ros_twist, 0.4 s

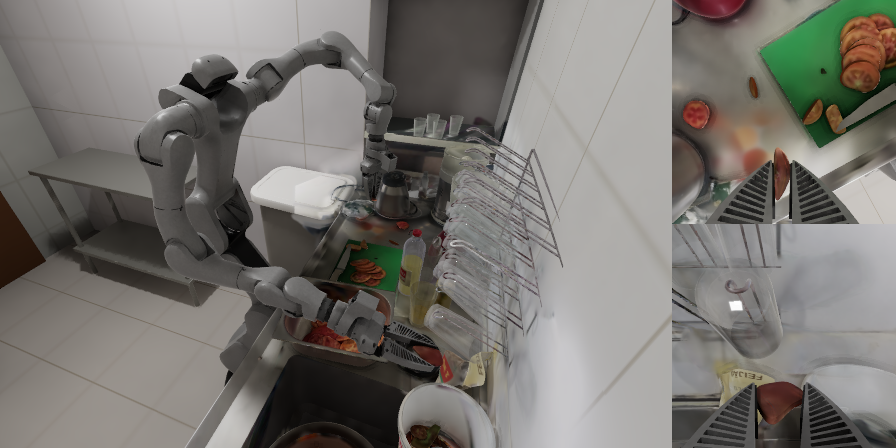R 699 -314 211, 98 -1 -20, -1 -100 1, 45. L 392 337 220, -1 1 -100, -49 -87 0, 16. Camera 656 -802 878, -28 77 -56, 94 34 0

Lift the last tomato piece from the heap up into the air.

right_twist: {linear: {x: 0.056, y: -0.117, z: -0.001}, angular: {x: 0.00, y: -0.01, z: -0.18}}
right_gripper: {position: 0.041}
left_twist: {linear: {x: -0.002, y: 0.004, z: -0.001}, angular: {x: 0.00, y: 0.00, z: 0.00}}
left_gripper: {position: 0.015}
